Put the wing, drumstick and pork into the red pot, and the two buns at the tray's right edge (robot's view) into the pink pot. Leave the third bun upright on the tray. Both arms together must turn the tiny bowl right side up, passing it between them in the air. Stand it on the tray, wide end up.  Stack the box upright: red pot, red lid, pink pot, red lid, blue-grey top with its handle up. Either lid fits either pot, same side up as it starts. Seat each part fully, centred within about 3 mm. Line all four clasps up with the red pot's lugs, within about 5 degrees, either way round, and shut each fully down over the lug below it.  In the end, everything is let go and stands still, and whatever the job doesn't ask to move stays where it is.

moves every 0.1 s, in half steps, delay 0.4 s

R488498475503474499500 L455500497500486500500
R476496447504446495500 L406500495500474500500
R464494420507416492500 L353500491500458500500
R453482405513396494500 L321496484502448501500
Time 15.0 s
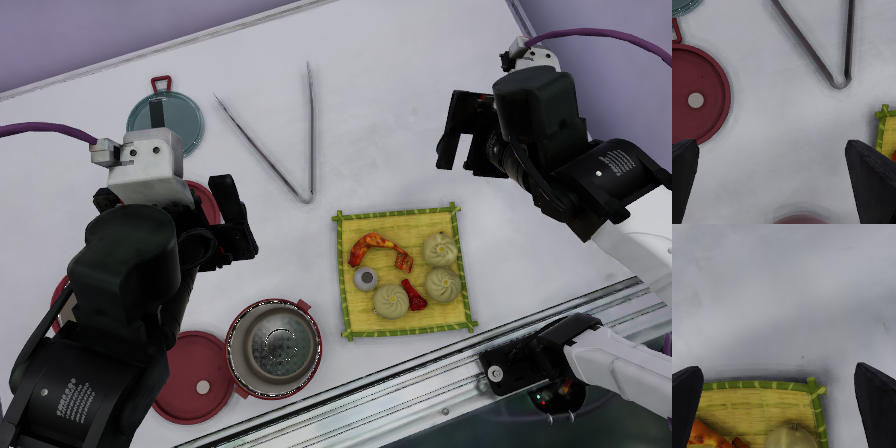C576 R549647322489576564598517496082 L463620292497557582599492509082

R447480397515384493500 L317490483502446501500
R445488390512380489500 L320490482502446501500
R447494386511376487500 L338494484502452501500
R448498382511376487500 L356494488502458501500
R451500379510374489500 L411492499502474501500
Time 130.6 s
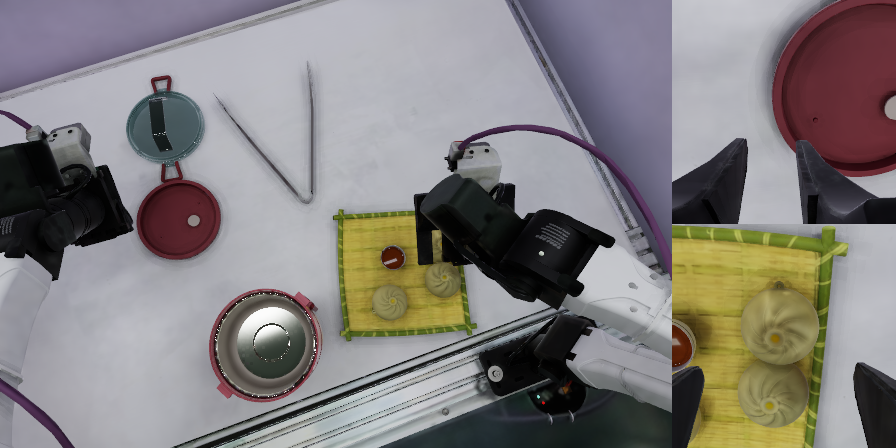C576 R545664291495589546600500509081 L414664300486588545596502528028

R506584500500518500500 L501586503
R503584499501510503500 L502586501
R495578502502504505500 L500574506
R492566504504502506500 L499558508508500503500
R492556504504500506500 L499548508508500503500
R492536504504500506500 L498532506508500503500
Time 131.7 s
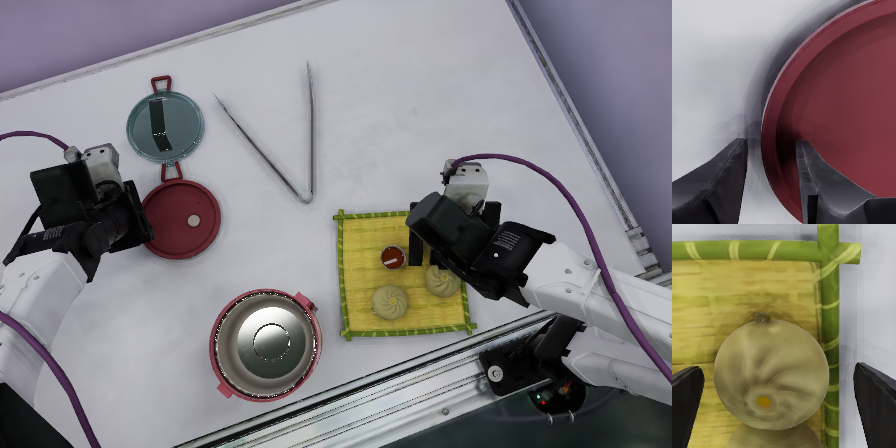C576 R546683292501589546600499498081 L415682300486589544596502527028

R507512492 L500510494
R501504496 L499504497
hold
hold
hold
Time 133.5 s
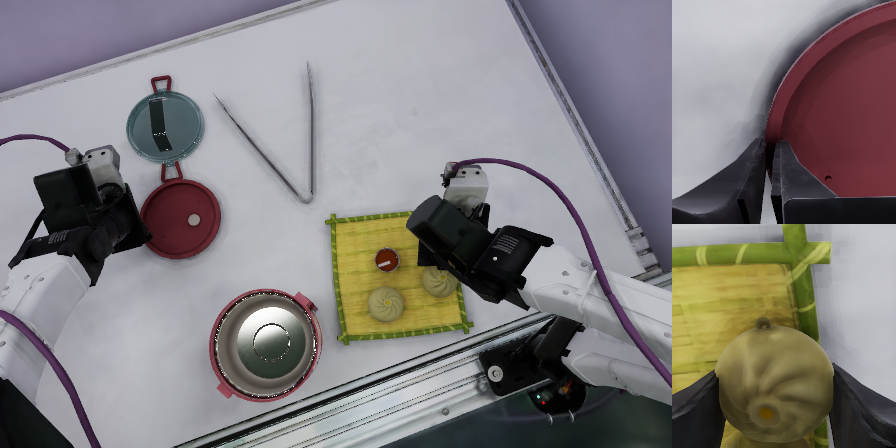C576 R546684292501588547600500498050 L414683300485587546596502528008

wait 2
R498470499
R498442499
R490412499500496500500
R481392500500494500500
R460380488497478497500
R443376474494466492500
R421374464493450489500
R409380458492440487500
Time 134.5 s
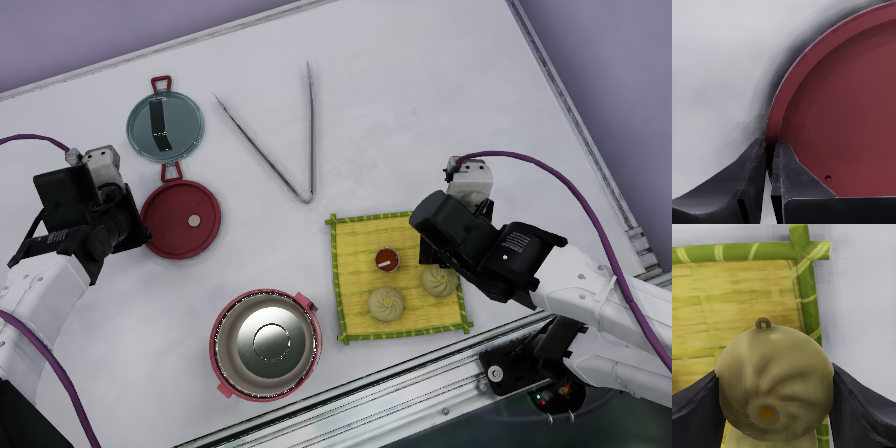C576 R545677292498588548600503499050 L414683300485588545596502528008

R403400451491432482500
R396412445492428480500
R390422438494422481500
R383424434497418484500
R381434427498416487500
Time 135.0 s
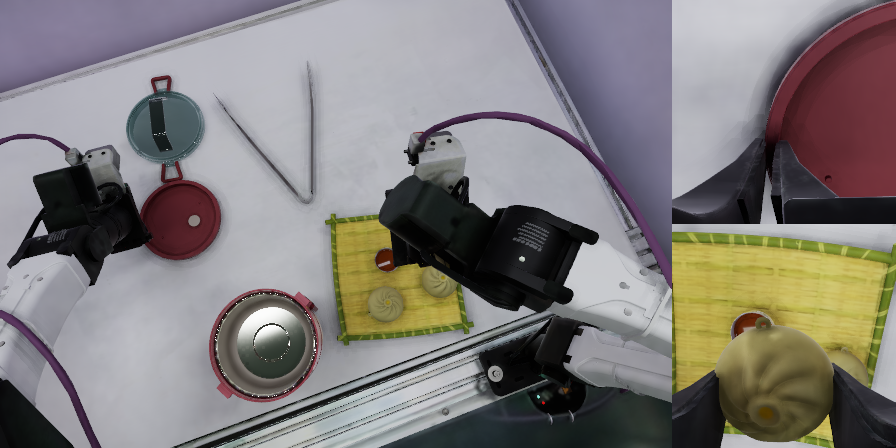C576 R528652290484586548598507518050 L414683300485588545596502527008

R379440422500412487500
R377450415502410488500
R375460408502408488500
R380486401503404491500
R383508393503404491500
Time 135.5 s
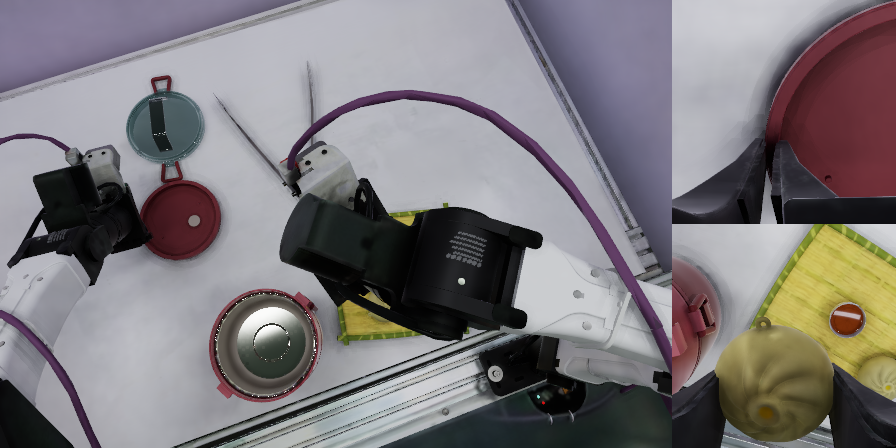C576 R500633276466588534577505564050 L414683300485588546596502527008

R408534406505414493500
R423542418504426495500
R458534451503450497500
R469510479504468501500
R479494495502482505500
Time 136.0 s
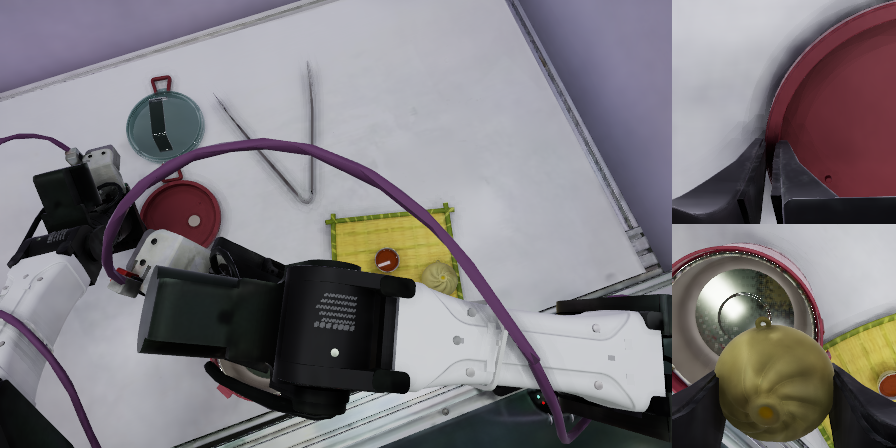C576 R473628257454588513533503594050 L414683300485588546596502527008

R481488500502488507500
R487494502501492504500
R489500502501492503500
R489500502501494503500
R490500503
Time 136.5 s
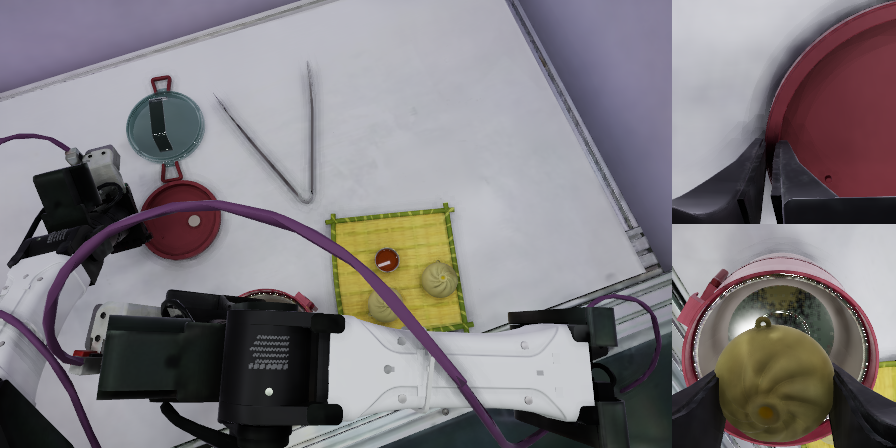C576 R468633249455589503510501599050 L414683300485588546596502527008

R493500502
R495500502
R497498503
hold
hold
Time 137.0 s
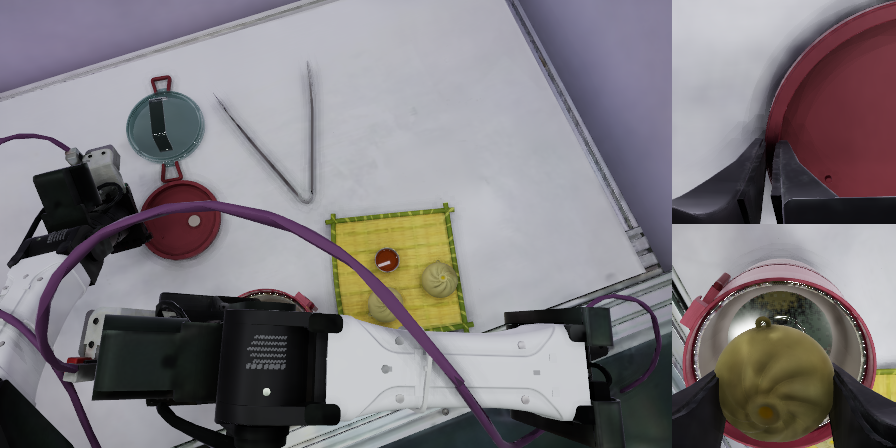C576 R467633249455589502506501600050 L414683300485588546596502527008

hold
R501522498
R503544499
R505564498
R509556499
R502530501500502511500
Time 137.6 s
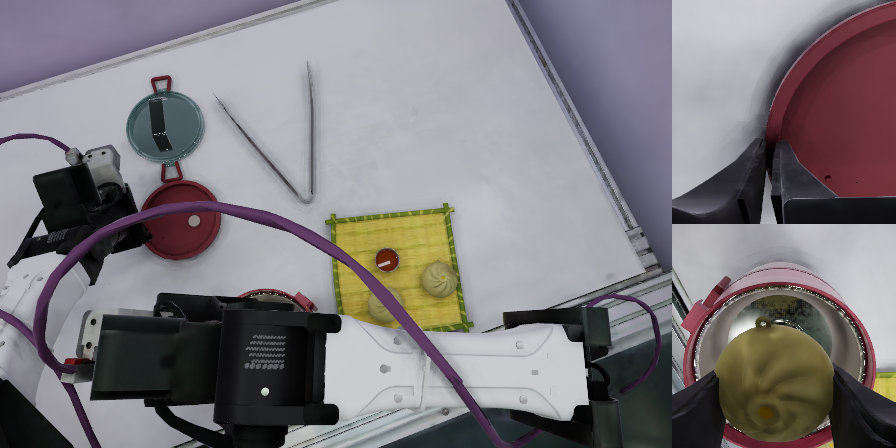C576 R466633249454589502506501600050 L414683300485588546596502527008

R497514501500502517500
R497512501500502517500
R497520501499502515500
R498522499500502513500
R500520500500502511500
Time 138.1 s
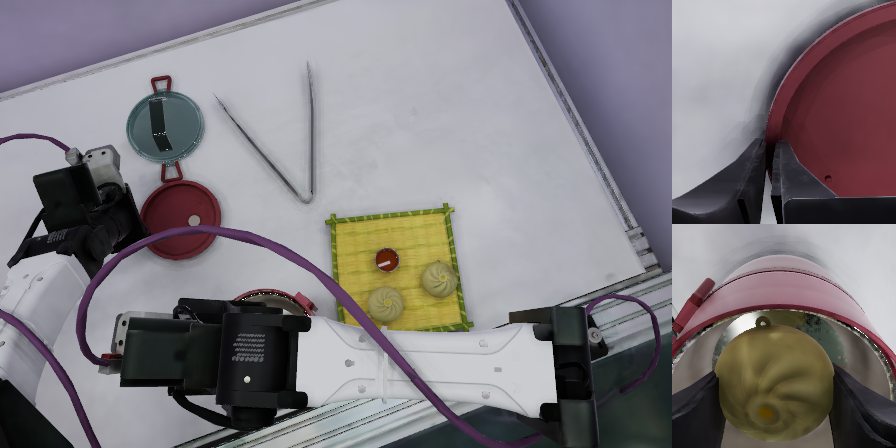C576 R467650248460592502506501600050 L414683300485588546596502527008

R503502499500502511500
R502484501500502511500
R502472501500502511500
R504470501499502508500
R504470501499502508500
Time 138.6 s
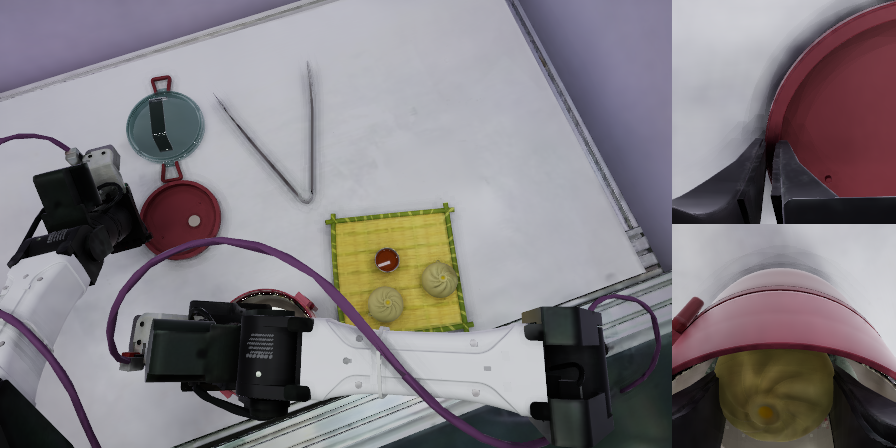C576 R467659248458591502506501600050 L414683300485588546596502527008

R506470502499502508500
R504472499499502508515
R504480499500502506515
R504494499499500502511
R506512500
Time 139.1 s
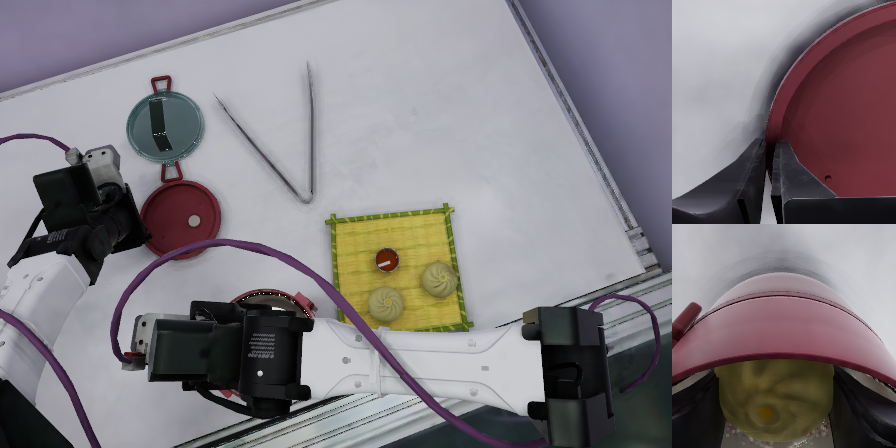C576 R466659248457590502506501600050 L414683300485588546596502527008

R508520501499500491500
R507518498500500494500
R505516498500500494500
R505516498500500494500
R504514499500500494500
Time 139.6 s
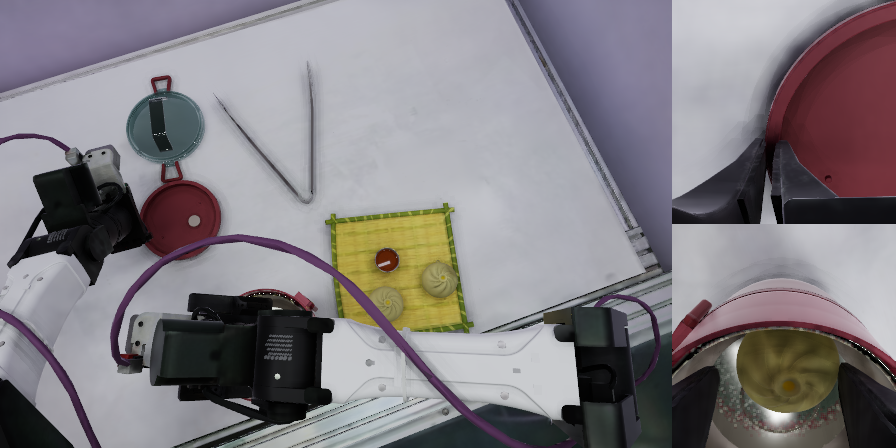C576 R466654248451587502506501600064 L414683300485588546596502527008

R504514501500502494500
R504512501
R502510501
R500506500
hold
R496496501
R496496501
R496496501
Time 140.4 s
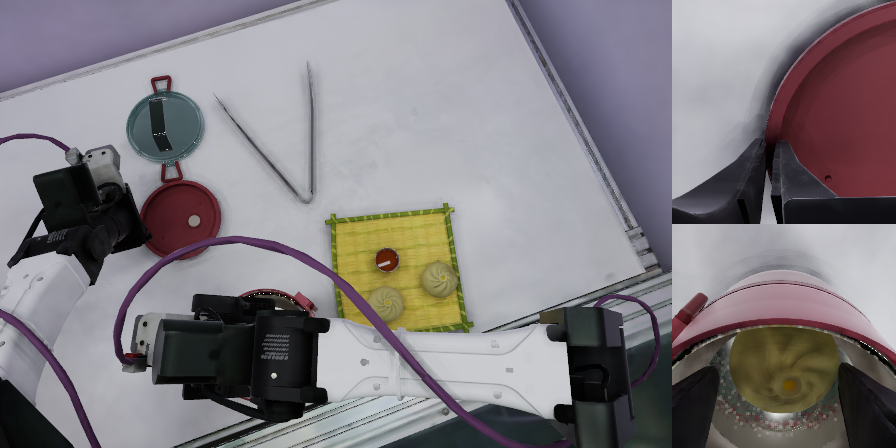C576 R467656248454589502506501600064 L414683300485588546596502527008

R496496501
R496494501
R496496501
R496494501
R497496501
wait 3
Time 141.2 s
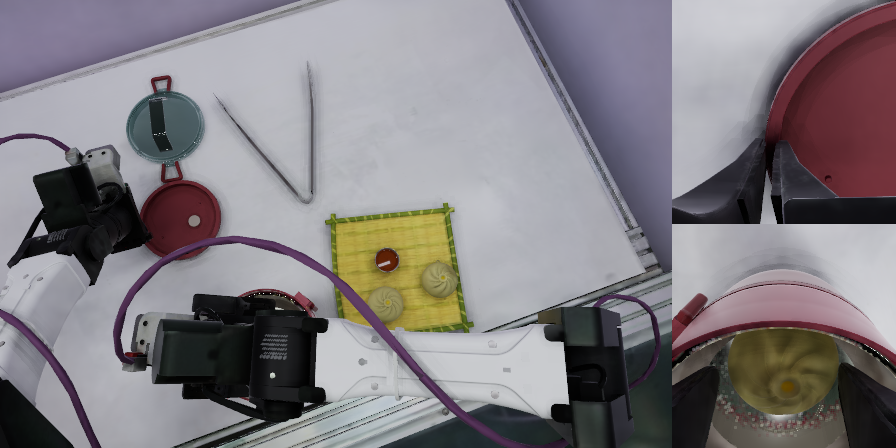C576 R467656248454589502507501600064 L414683300485588546596502527008

R500462500
R500424500
R513382505
R535364510499500496500
R582370520498502487500
R615376528498504480500
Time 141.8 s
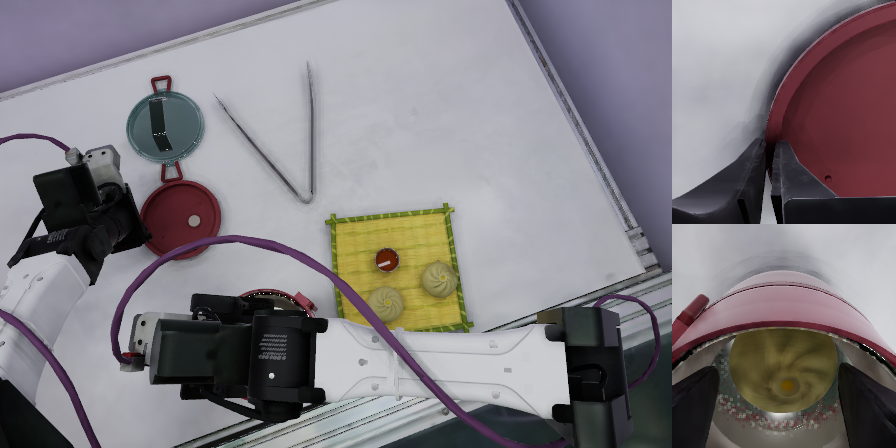C576 R466654248454589502507501600064 L414683300485588546596502527008

R661436543497508471506
R692472552497510471506
R707520551497508473508
R697542550498506482500
R669568544499502491505
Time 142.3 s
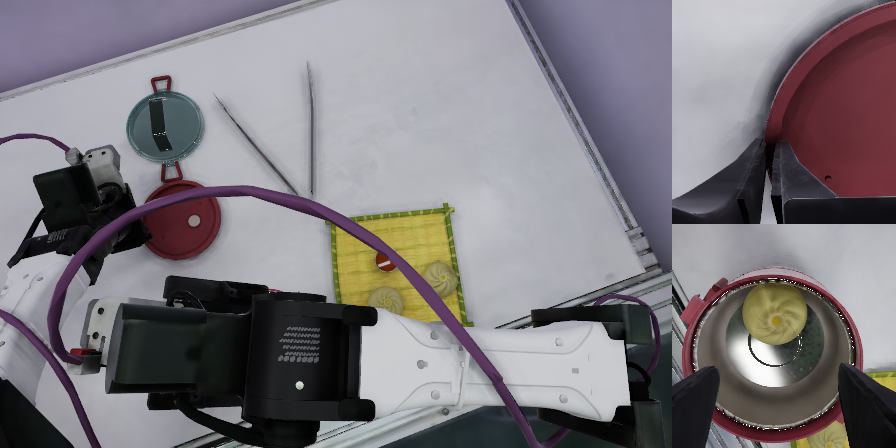C576 R470627251450587503509501600065 L414683300485588546596502527008

R642590543499500496500
R623606543501498498500
R614610544501498498500
R610612543502496501505
R610614543502496501505
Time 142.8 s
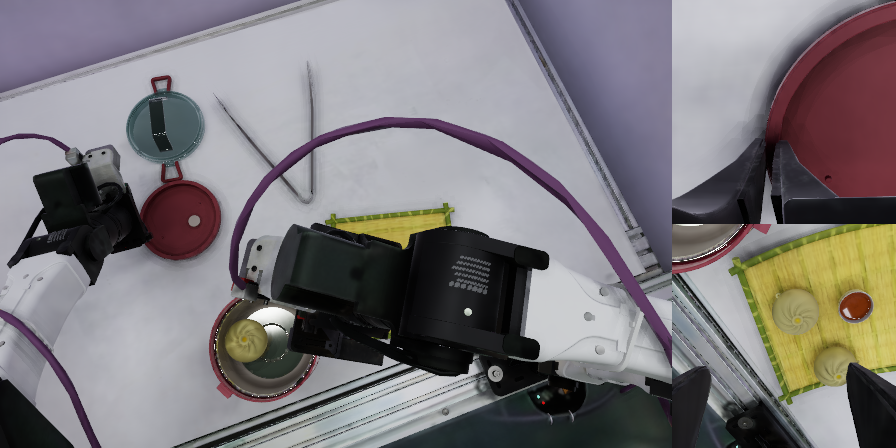C576 R508634262468594505520501598074 L414683300485588546596502527008

R595602537503494503506
R578588531503492503500
R538552520504488506500
R512526508504486508500
R496508501504486508500
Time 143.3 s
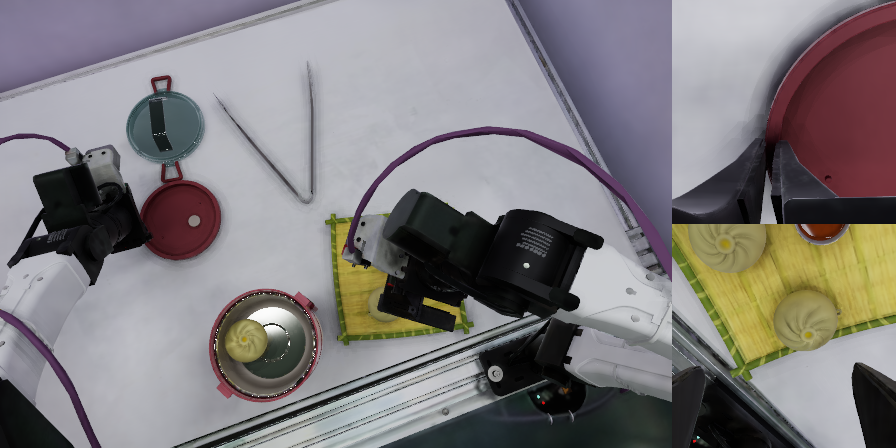C576 R532655270475597505528502596080 L414683300485588546596502527008

R498506495502488507500
R501506492501490504500
R503508491499492504500
R503506491499492502500
R503504492
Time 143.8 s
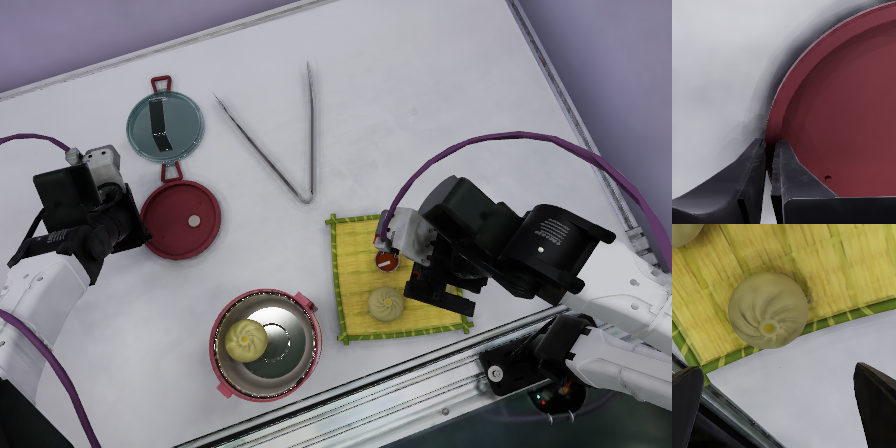C576 R542665276475597507529501596081 L414683300485588546596502527008

R501502496
hold
hold
hold
hold
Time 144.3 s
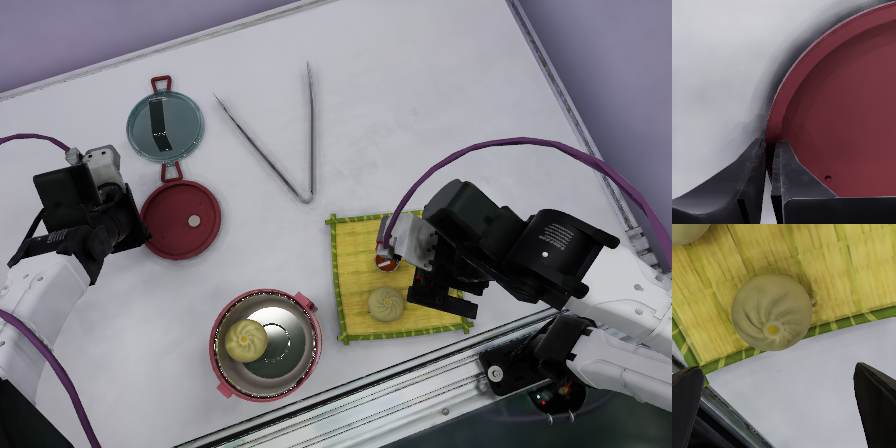C576 R542665275473596506525501597081 L414683300485588546596502527008

R500524494500488500500
R498546487500474500500
R498566487500474500500
R494570492500478500500
R487568500501486503500
R485570505501492503500
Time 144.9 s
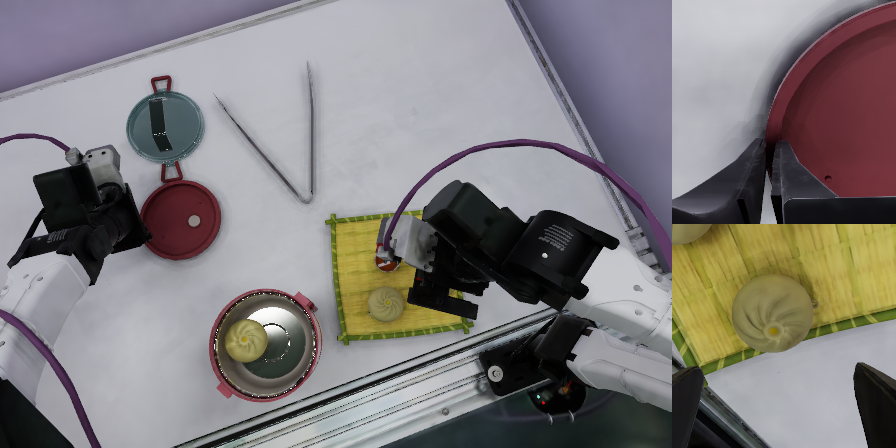C576 R543667274473596505522501597081 L414683300485588546596502527008

R483560505503496503500
R483548507502496505500
R483528507504498506500
R485514507
R490506505
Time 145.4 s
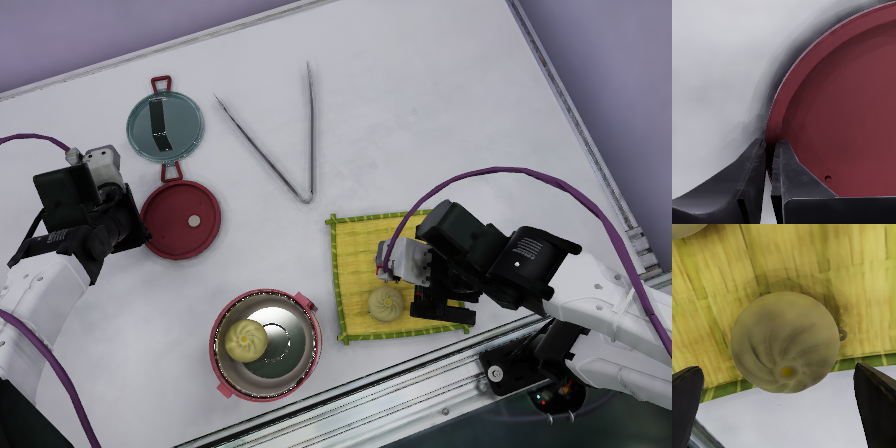C576 R544679272475597501513502599081 L414683300485588546596502527008

R493504502
R498506499
R501506498
R501506496
R501504496
